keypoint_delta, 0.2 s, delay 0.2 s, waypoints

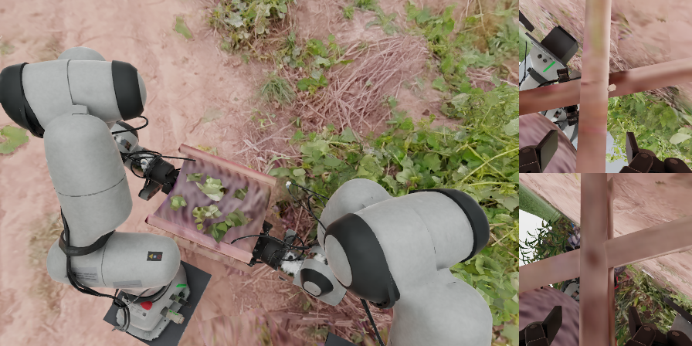R -76 913 261, -84 8 53, -38 61 -69, 75. L -192 914 383, 88 22 -43, 22 61 76, 75. Camera 1114, 0 90 45, 100 0 0

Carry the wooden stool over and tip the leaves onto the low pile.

R501501497498503498502498505 L501500501501503501498497495
